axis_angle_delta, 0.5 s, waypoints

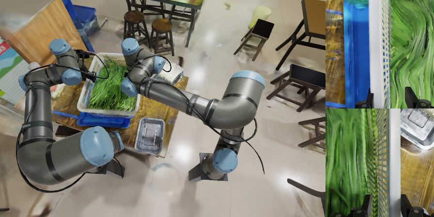R 415 115 973, 13 0 -99, -1 -100 0, 44. L 417 413 973, 20 0 -98, 0 -100 0, 44. Camera -162 -49 1755, 47 1 -88, 5 -100 1

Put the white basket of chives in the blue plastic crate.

right position: 4.0 8.9 -9.0; rotation: 1.00 -0.06 0.08 0.2; gripper: 0.4
left position: 4.0 8.9 -9.1; rotation: -0.10 -0.02 -1.00 0.6; gripper: 0.4
